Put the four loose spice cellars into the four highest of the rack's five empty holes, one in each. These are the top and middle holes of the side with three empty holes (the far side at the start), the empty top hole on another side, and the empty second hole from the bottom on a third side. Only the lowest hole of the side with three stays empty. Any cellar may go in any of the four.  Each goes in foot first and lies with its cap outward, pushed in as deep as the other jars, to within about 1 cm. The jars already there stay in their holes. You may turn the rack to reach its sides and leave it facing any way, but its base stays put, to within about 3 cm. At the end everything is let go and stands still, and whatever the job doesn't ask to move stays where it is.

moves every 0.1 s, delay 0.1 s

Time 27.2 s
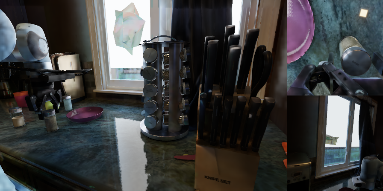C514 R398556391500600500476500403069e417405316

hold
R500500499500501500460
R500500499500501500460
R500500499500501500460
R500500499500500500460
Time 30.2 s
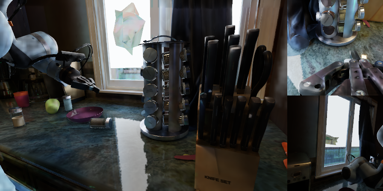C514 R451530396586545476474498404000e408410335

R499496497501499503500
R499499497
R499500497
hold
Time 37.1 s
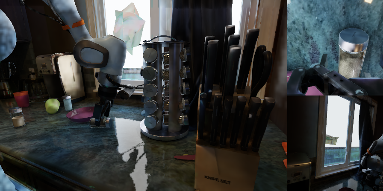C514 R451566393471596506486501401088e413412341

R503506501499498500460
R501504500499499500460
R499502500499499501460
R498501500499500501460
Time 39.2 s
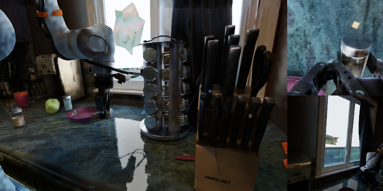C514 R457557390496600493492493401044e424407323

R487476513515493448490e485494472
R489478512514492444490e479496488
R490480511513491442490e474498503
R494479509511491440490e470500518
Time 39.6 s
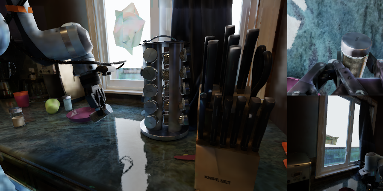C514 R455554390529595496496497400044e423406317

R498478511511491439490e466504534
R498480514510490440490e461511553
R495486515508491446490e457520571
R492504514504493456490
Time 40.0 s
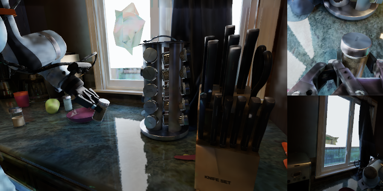C514 R456548389577564502502500400044e414407324

R493519513501495463490
R496531512500497475490
R497538510500498486490
R498535508501499494490
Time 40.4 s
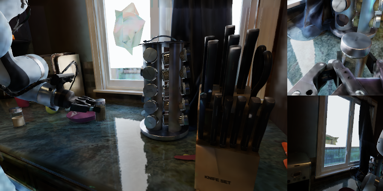C514 R454550391594533506507499400044e404415345

R499525507
R498513506
R498505504
R498501503
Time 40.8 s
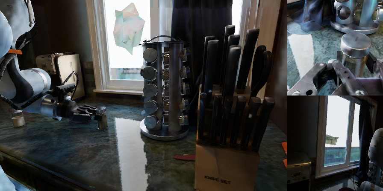C514 R455558392596529505506498400044e400423356

R497500502
R497500501
R497500501
R498500500
R498500500
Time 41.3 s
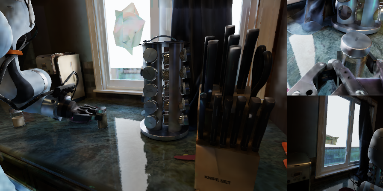C514 R454558393596529506506499400044e400423356

R498500499
R499500498
R500500497
R501500498
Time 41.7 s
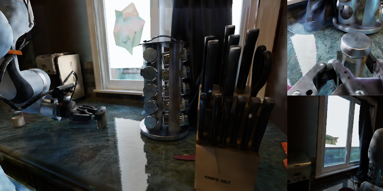C514 R454558393596528507508500400044e399423356

hold
hold
hold
hold
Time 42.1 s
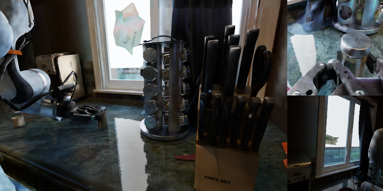C514 R454558393596528507507500400044e399423356

hold
R499500500500500501538
R499500499500500501538
R500500499499500500538
R500500499499500500530
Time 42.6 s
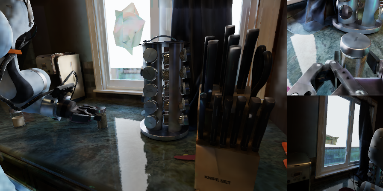C514 R454558393595529507507500400057e399423356

R500501500499500500520
R500501500499500500511
hold
hold
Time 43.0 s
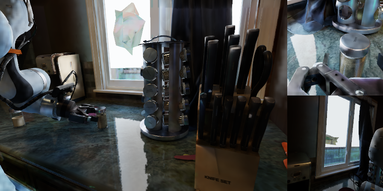C514 R454558392595529507507500400082e399423355

hold
hold
hold
hold
hold
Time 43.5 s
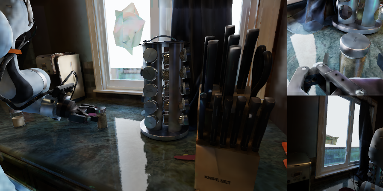C514 R454558392595529507508499400082e399423355

R500499500501500506500
R500498500502501511500
R501493500503502520500
R503488499504503527500
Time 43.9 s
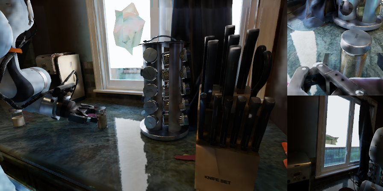C514 R453559393594535507508500400082e401421353

R504483498505504532500
R504480496506505535500
R503482494505506536500
R501485494505506536500
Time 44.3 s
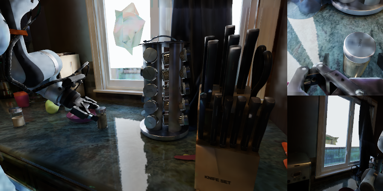C514 R453558394578562505502506400082e411412339

R500489493504507536494
R498493493503509535494
R498496494502510535492
R498498495501510534500
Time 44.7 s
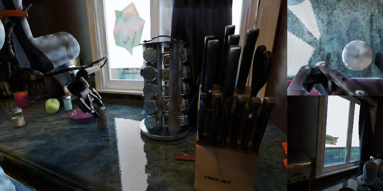C514 R453556394550586504493509401076e419406323

R499500495500510534495
R500501495500509533500
R499502495499508529500
R497502496499507526500
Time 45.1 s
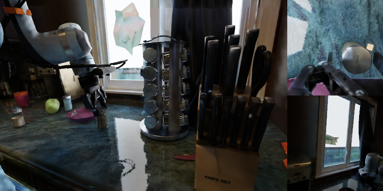C514 R453555393519598501481505402070e422406318

R495502497499504518500
R496501498498502510500
R496500498497501505500
R496500499497501503500
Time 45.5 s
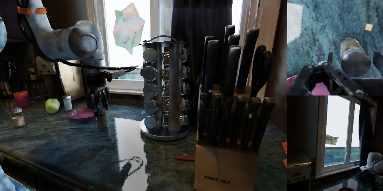C514 R453556393502600503476503403070e423406318

R497500499497501502500
R498500498497501502500
R500500499497501502500
hold
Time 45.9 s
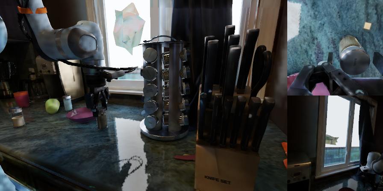C514 R452556392500600502476502403070e423406318

hold
hold
hold
R500502499
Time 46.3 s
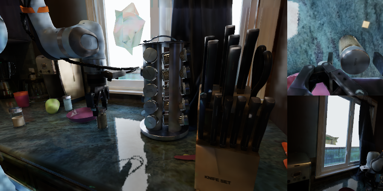C514 R452555392499600500476500403070e423406318

R500502500
hold
R500503500500500499489
R501503500500500499489
R501503501500500499460
R501502501501500499460
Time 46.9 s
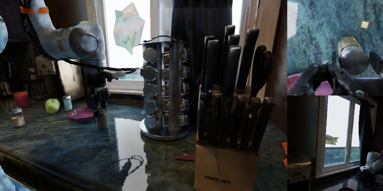C514 R452556392499600499476499403058e423406318

R501501502501500500460
R501500502501500500460
R501500502501500500460
R501500502501500499460
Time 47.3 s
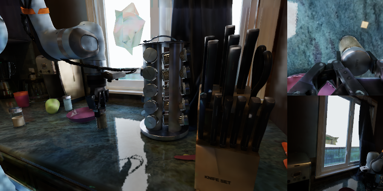C514 R452556392499600499476499403046e423406319

R501500502501500499460
hold
hold
hold
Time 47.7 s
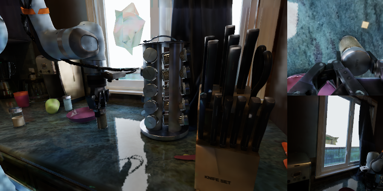C514 R452556392499600500476500403046e423406319

hold
R499489499
R499479499
R503459501498501493490
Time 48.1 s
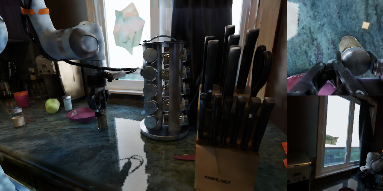C514 R452556393500600500476500403045e423406318

R506440502497501487490
R512437504495502475490
R519441505493503465490
R524454504492503458490
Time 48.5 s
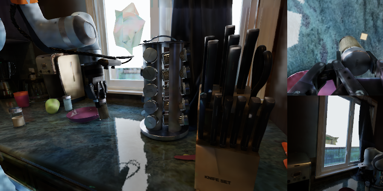C514 R453545395515599496478499402045e422405311

R527467505490503454490
R529475508490503453490
R531480511490504452490
R532482515490503452490
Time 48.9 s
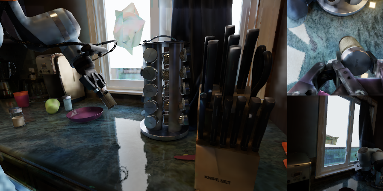C514 R459535396555582487478499402045e417405313

R530483518490503451490
R528483520490502451490
R527483521491502451490
R530484520492501453490
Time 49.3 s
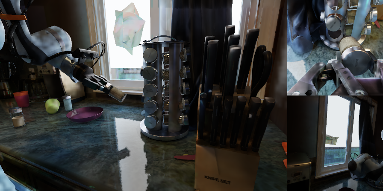C514 R466531398585547479477498403045e413409332

R534484518492501455490
R535486513495501465490
R536488508497501475490
R526488505500501485490
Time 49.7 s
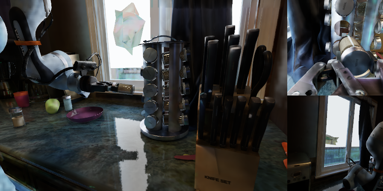C514 R475530400597510476477497403045e409420353

R517484504501501491490
R508482503502501494490
R504482503502501495490
R503483502502500495490
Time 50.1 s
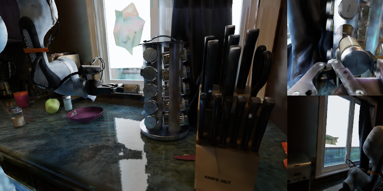C514 R480530401597504476476497403045e410424358

R503484501502500495490
R502487500502500496490
R501491499
R500495499
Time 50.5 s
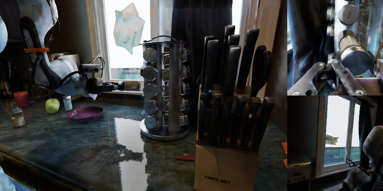C514 R480527402597500475475499403045e410424358

R500497499
hold
hold
hold
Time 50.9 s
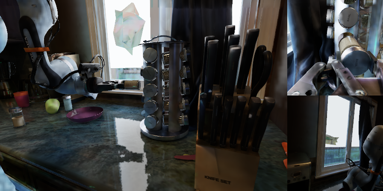C514 R480526402597500475475500403045e410423358

hold
R499501498
R500501498
hold
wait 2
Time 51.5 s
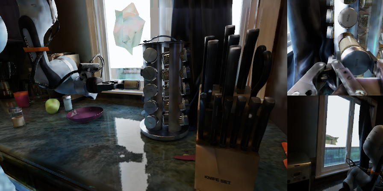C514 R480526401597500476476500403045e410423358

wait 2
R505501500
R509501499500501500490
R514501498
R516501497
R517502497
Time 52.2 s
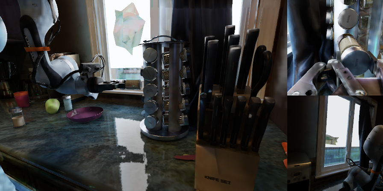C514 R482526401597499475475500403045e410423357

R517503497
R513504498
R508505499
R504505500
